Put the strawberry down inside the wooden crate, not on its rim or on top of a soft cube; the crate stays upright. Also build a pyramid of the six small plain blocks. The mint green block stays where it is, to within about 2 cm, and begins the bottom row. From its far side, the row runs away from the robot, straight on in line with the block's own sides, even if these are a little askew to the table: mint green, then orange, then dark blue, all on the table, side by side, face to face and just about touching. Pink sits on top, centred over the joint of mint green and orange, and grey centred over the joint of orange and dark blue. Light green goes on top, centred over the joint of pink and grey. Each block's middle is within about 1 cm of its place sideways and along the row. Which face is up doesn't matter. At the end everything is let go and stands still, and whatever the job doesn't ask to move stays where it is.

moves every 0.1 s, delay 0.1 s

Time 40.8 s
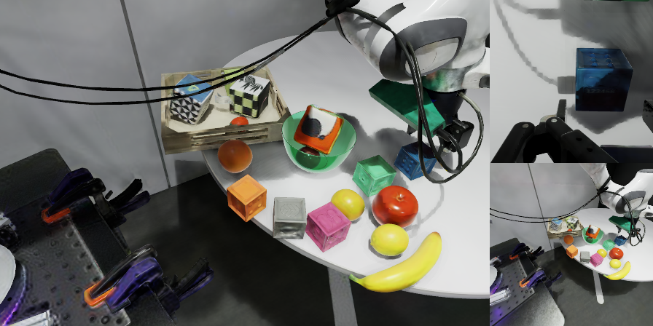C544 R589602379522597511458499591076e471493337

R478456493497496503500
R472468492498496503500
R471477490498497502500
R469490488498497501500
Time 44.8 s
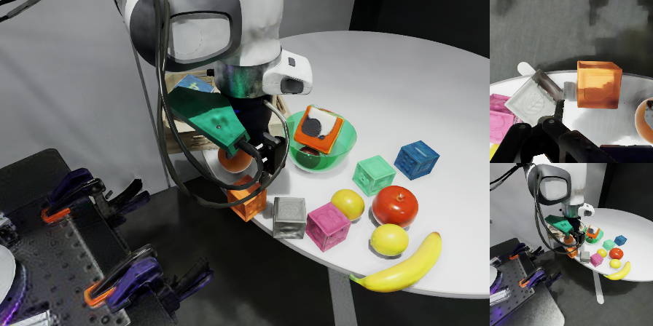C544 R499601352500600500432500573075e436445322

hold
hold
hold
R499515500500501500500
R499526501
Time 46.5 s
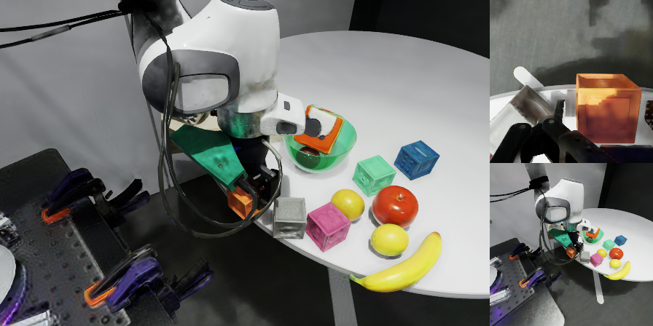C544 R498619352499600499433500575075e448456330

R501504500501500500460
R500502501501500500460
R500501500500500500460
R500500500500500500460
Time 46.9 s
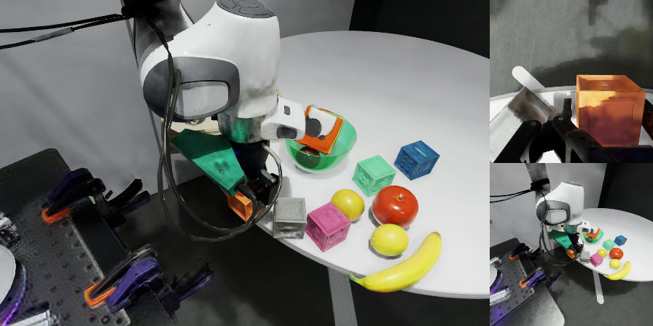C544 R498620352499600500433499575054e450457330

R500500500500500500460
R500500500500500500460
R500500500500500500460
R500500500500500500460
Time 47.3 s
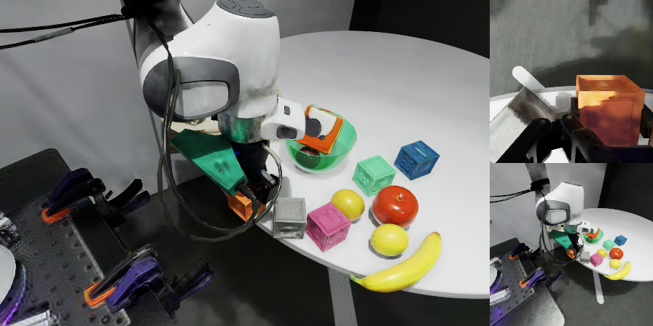C544 R498620352499600500433499575051e448456330

R500487500
R500474500
R500457500499501500490
R499450499
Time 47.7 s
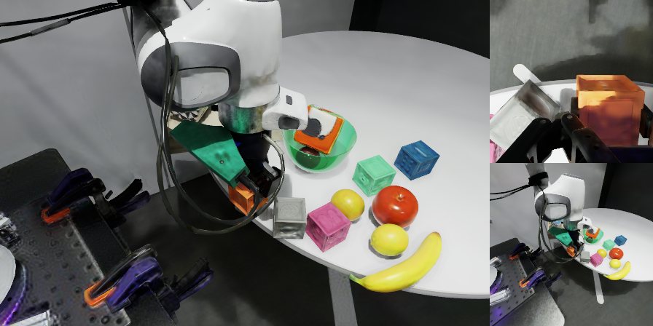C544 R499608353500600500434500575050e441450325

R503449500499503500490
R508450500500504500490
R518456503499504500490
R524461506499504501490
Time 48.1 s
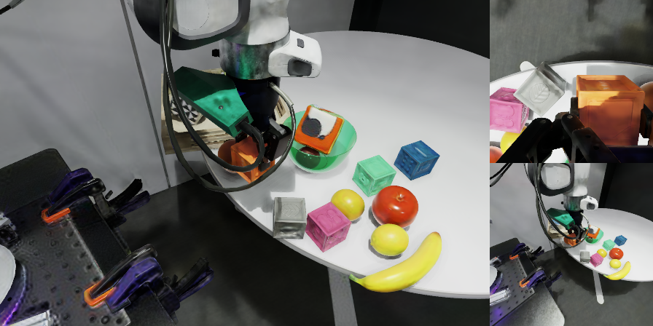C544 R503590354501600501437500578050e432443319

R528475507499503501490
R528483507499503501490
R529493507499503500490
R531495509500503500490
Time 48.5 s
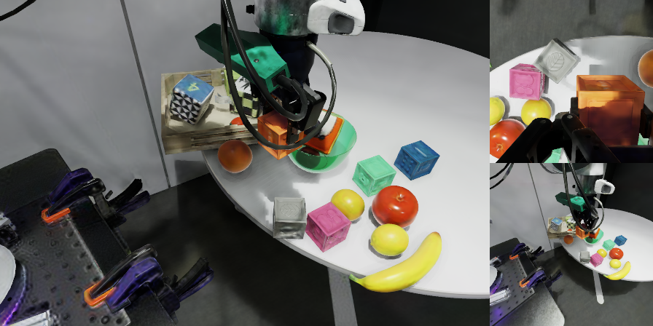C544 R515582357500600500441500581050e432443318

R532498508500503501490
R532499508500503501490
R533500509
R532500510500502500490
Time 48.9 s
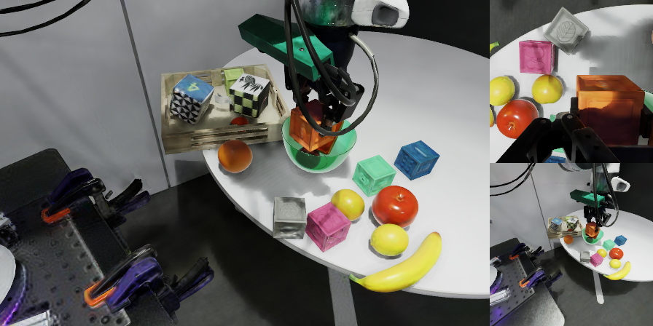C544 R530582361500600500444500583050e440448323

R532499509500503501490
R532499509500503501490
R532500509500503501490
R532500509500503500490
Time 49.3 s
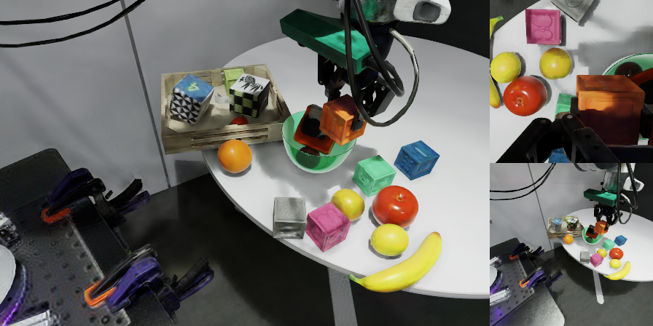C544 R542582364500600500447500585050e447454327

R532499509500503500490
R533499509499503500490
R533500509499503501490
R533502510500503501490
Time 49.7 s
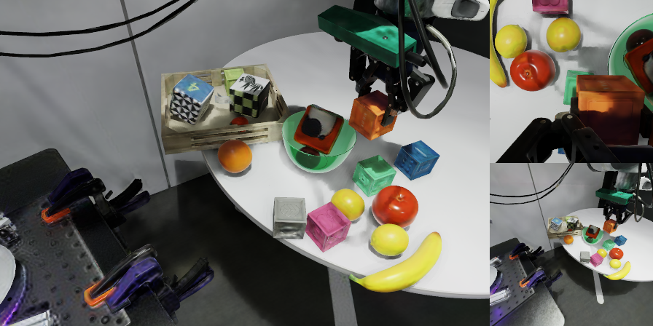C544 R557582368500600500451500587050e456464331

R532505509500503501490
R531508508500503500490
R528514508500503500490
R525518508500503500490
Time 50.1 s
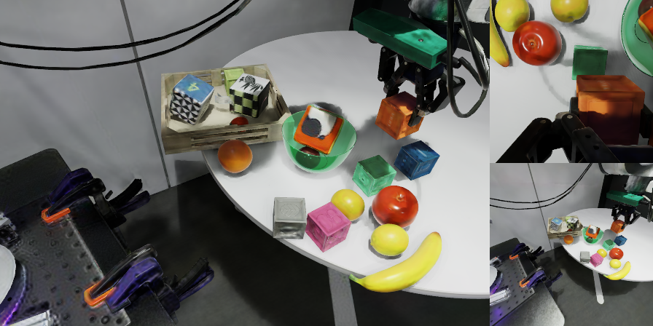C544 R568586371500600500455500589050e463474334

R519522506499503501490
R514521505
R509515503500502500490
R506511502
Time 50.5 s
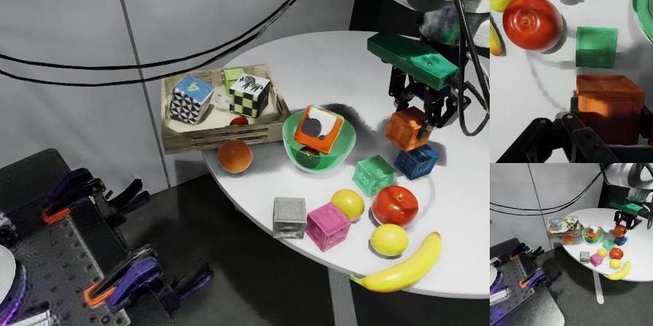C544 R574596373500600500458500591050e469485335

R503510501
R502511502500501500490
R503508501
R503503500
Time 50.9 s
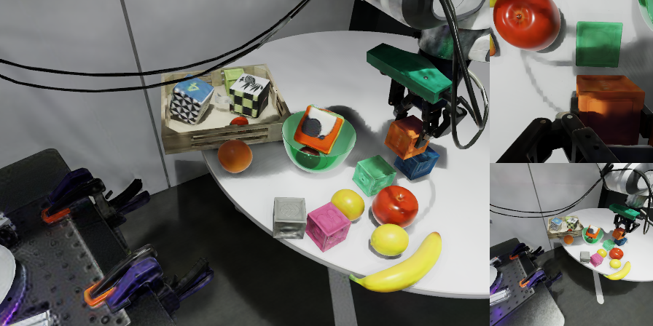C544 R575600373500600500459500591050e471488336

R501503500
R500505501
R501507501
R502506501
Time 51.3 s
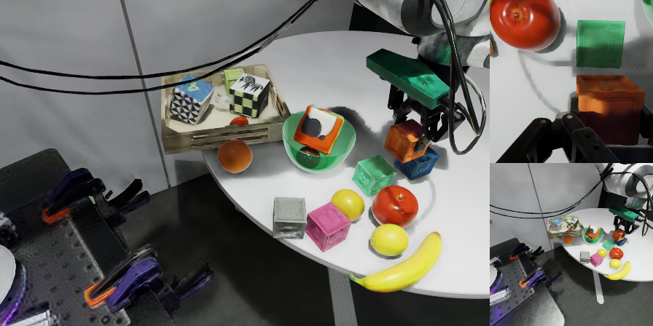C544 R575603373499600500459500591050e471490336

R501503500
hold
R500498501
R500498501
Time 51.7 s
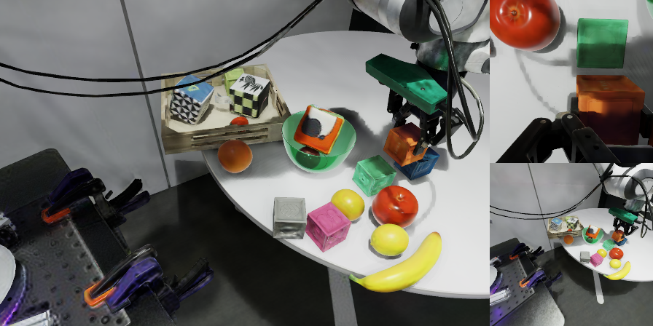C544 R576603373500600500459500591050e472490336

R500498500
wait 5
R500503500
R500506499499501500490
R500509500
R501510500
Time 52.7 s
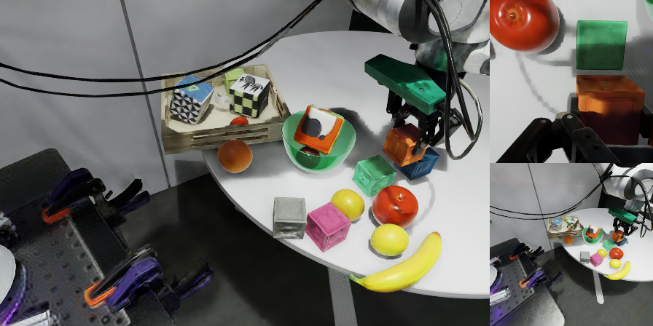C544 R575605373499600499460500592050e472491336

R502513501
R502515500
R502518501
R502517501
